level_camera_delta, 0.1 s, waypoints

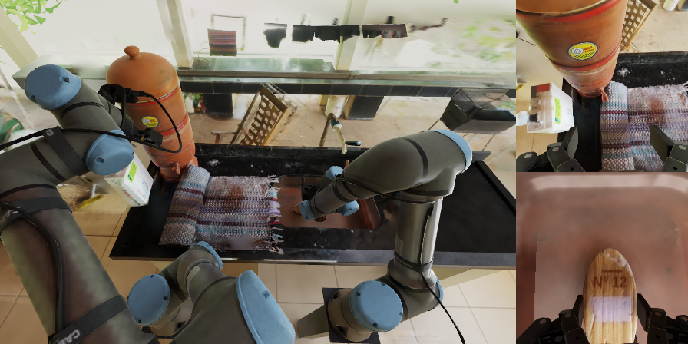R 261 992 552, -26 97 1, 2 0 100, 64. L -337 468 483, 2 87 49, 100 0 -4, 88. Camera 894, 1 78 63, 100 -2 0

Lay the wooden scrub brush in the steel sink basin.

R500518500499501500460 L500500500
